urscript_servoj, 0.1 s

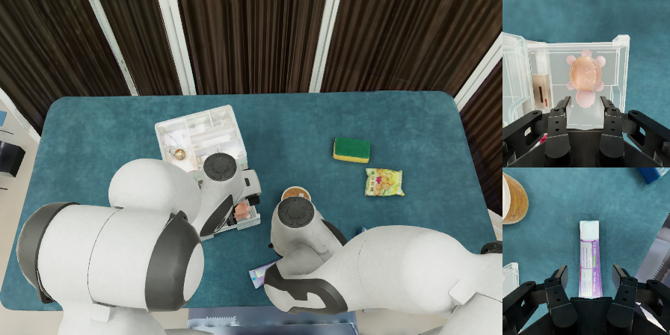R joints 24 -6 21 -164 6 158 59, 258 -6 89, 0 0 -100, -91 -42 0, 56. L joints 2 5 -13 -157 19 167 -2, 399 155 66, 10 3 -99, -95 -29 -10, 37. Camera -15 56 1129, 46 3 -89, 2 -100 -2
servoj([0.4139, -0.1063, 0.3685, -2.8639, 0.1074, 2.7601, 1.0360]) # right
rq_move(86) # right
servoj([0.0417, 0.0947, -0.2356, -2.7471, 0.3393, 2.9173, -0.0369]) # left
rq_move(145) # left

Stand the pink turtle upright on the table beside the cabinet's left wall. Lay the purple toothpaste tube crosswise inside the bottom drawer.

servoj([0.3943, -0.0473, 0.3726, -2.8603, 0.0553, 2.8130, 1.0691]) # right
servoj([0.0346, 0.1115, -0.2206, -2.7434, 0.3723, 2.9295, -0.0653]) # left
